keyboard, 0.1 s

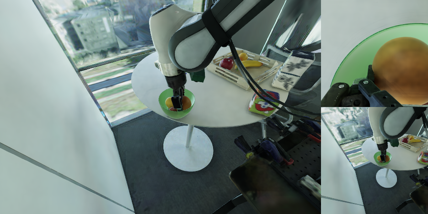R 62 397 397, 19 98 -4, -24 1 -97, 68. Camera 448, -6 71 70, 100 8 0

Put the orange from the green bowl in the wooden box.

> d7 r20 w5 e3 x40
